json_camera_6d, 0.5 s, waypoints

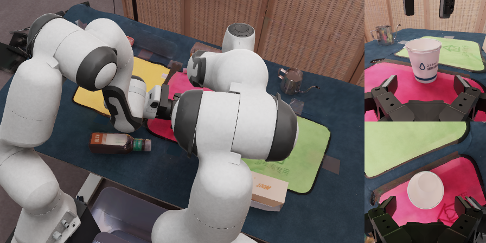R 154 -66 1327, 0 54 84, -74 56 -36, 85. L 61 -21 1402, 97 18 18, -6 84 -54, 85. Camera 1226, 0 -54 -84
{"right": {"position": [0.154, -0.066, 1.327], "rotation": [0.668, 0.628, -0.400, -0.744, 0.561, -0.362], "gripper": 0.085}, "left": {"position": [0.061, -0.021, 1.402], "rotation": [0.252, -0.507, -0.824, -0.056, 0.843, -0.535], "gripper": 0.085}}

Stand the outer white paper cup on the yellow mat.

{"right": {"position": [0.153, -0.063, 1.352], "rotation": [0.642, 0.646, -0.414, -0.767, 0.540, -0.347], "gripper": 0.085}, "left": {"position": [0.107, -0.013, 1.411], "rotation": [0.254, -0.506, -0.824, -0.055, 0.843, -0.535], "gripper": 0.085}}
